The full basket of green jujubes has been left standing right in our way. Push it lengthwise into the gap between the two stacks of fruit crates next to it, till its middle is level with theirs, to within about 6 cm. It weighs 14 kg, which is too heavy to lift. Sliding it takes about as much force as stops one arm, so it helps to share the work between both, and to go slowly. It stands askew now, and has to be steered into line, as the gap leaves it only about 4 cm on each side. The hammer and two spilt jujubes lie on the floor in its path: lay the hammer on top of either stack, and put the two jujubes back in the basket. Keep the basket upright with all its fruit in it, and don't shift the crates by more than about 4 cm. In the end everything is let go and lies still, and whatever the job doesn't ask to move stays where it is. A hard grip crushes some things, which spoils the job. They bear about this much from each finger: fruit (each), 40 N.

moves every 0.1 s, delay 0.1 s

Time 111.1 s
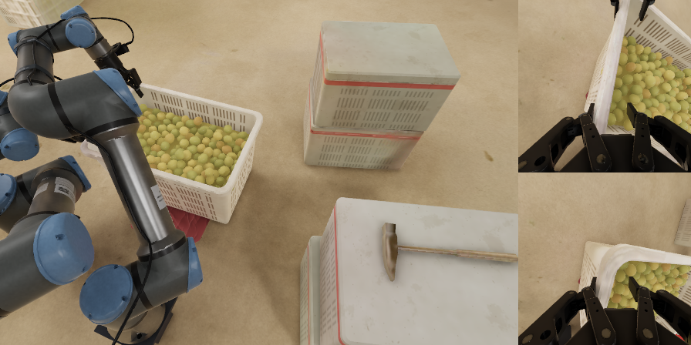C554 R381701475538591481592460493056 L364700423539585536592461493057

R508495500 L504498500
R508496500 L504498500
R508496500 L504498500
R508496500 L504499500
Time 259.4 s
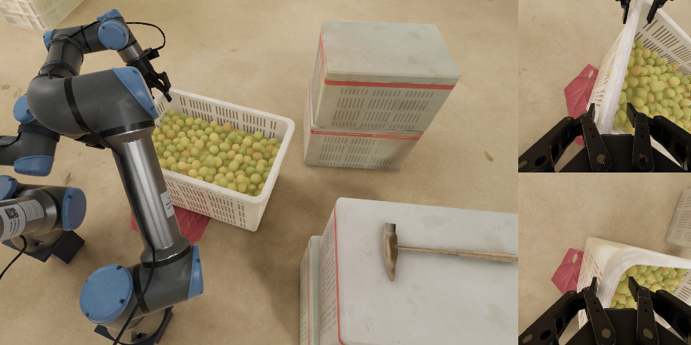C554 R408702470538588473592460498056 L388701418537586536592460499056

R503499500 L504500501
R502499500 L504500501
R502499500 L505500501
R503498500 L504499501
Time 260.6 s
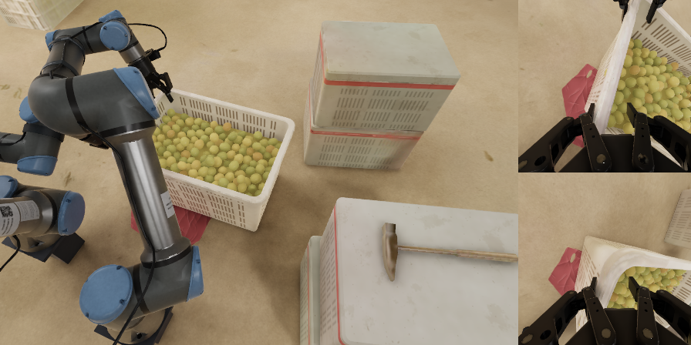C554 R410703469539588472591460500056 L391701418537586536592461500057

R506493499 L504496500
R507493499 L504495500
R507493499 L504495500
R507492499 L504495500
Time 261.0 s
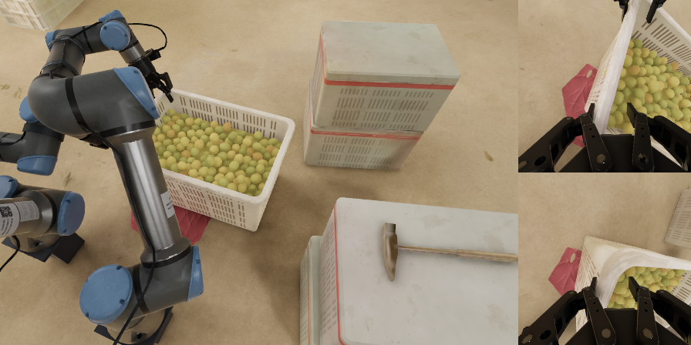C554 R410703469539588473592460500056 L391701418536586535592461500057

R507493500 L505495500
R507492500 L505495500
R507492499 L505495500
R507493499 L504495500
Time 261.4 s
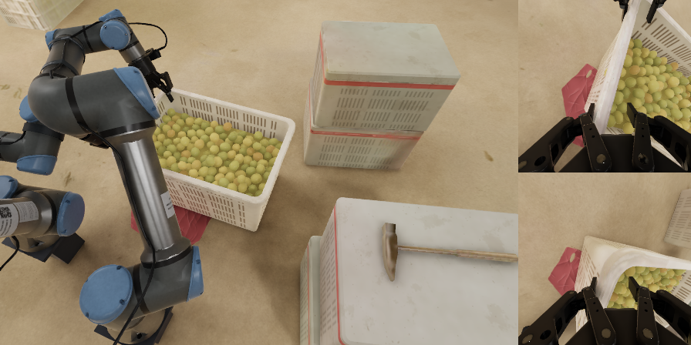C554 R410702469539588472592460500056 L391701418536586535592461500057

R507493499 L504496500
R507494500 L504496500
R507494500 L504497500
R507494500 L505496500
R507494499 L505497500
R508494499 L505497500
R508494499 L505497500
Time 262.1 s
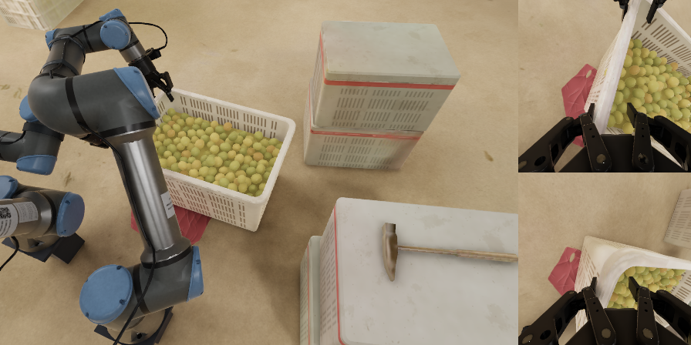C554 R410702469538588473592460499056 L392700418536586536592461500057

R508494499 L505497499
R508494499 L505497499
R508494499 L505497499
R508494499 L505497500
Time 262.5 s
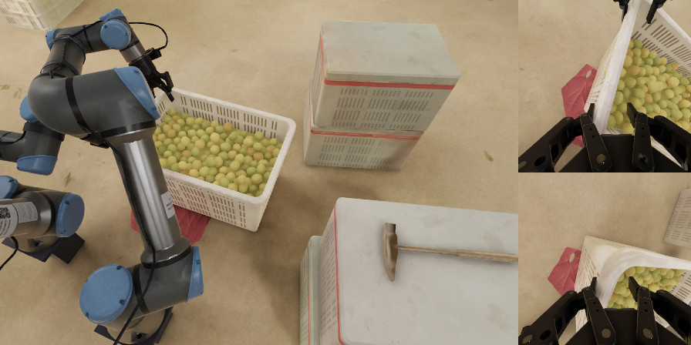C554 R411702469538588473592460499056 L392700418536586536592461500057

R508494499 L505497500
R508494499 L505497499
R508495499 L505497499
R508495499 L505497499
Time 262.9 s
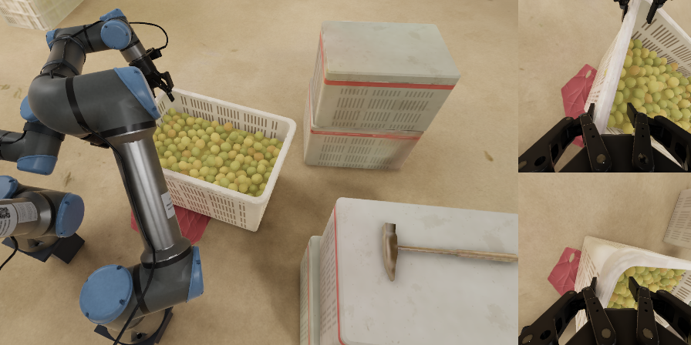C554 R411702469538588473592460499056 L392700418536586536592461500057

R500500500 L500500500500500500500
R500500500500500500500 L500500500
L498499502
L496500502
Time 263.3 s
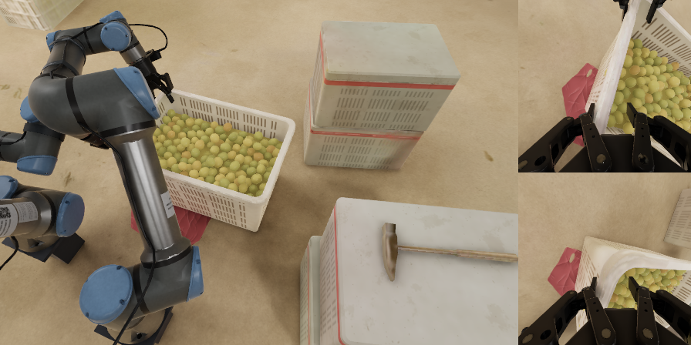C554 R410703469539588472591459499056 L391701418536587535592462500057

L497500501
hold
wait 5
R500499500 L500500500501501499500
R499498499502500499500 L501500499502501497500
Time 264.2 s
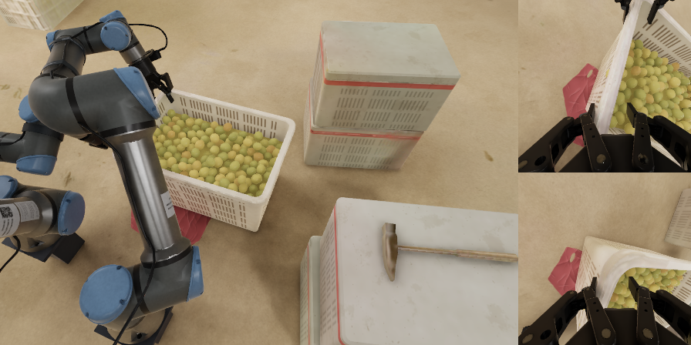C554 R410703469538588472592460500056 L391701418536586535592461500056

R499497499 L501501499502501498500
R498497499 L502501498
R500497499 L502500499
R501497499 L502499499
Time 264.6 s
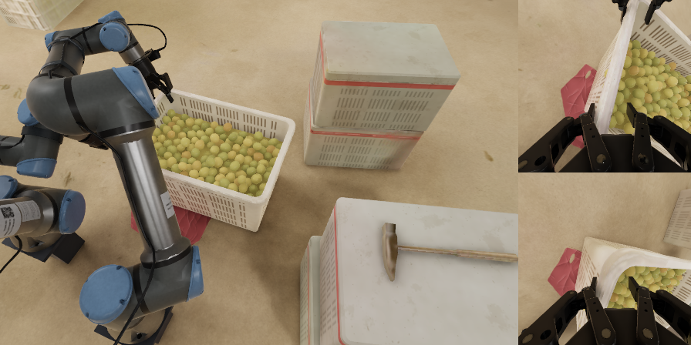C554 R410703469539588473591459499056 L391701418538585537591460498056

R503496499
R504496499 L502499500
R505496499 L502498500
R506495499 L503498500
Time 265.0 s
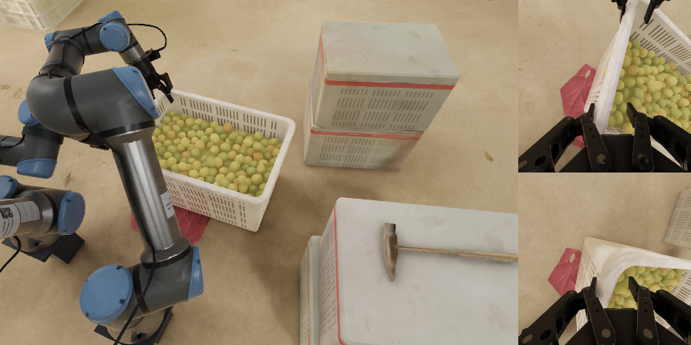C554 R410703469539588473591459499056 L391701417538585536592460498056

R506495499 L502498500
R506494498 L503497500
R506494498 L503497499
R507493498 L503496499
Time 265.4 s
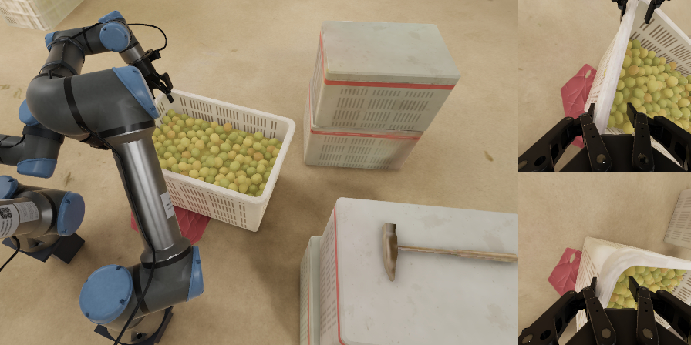C554 R410703469539588474591459499056 L392701417537585536592460499057

R507493498 L503496500
R507493498 L503496500
R507493499 L504496500
R507493499 L504496500
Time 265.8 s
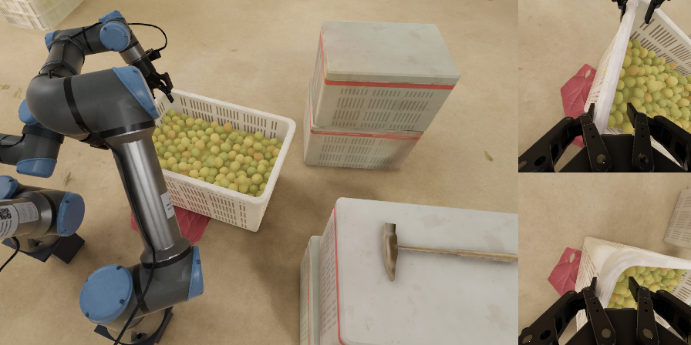C554 R410702468539588474591460499056 L392701417537585536592460499057

R508492499 L504495500
R507493499 L504495500
R507493498 L504496500
R507494499 L503497500
